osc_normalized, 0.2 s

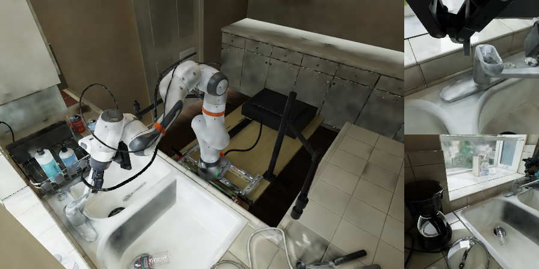R 601 -97 225, 38 -20 -90, -47 -88 0, 67. Camera 741 616 1001, -56 -51 -66, -67 74 0

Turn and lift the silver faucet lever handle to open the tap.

[0.052, -0.036, -0.132, 0.007, 0.004, 0.009, -0.39]
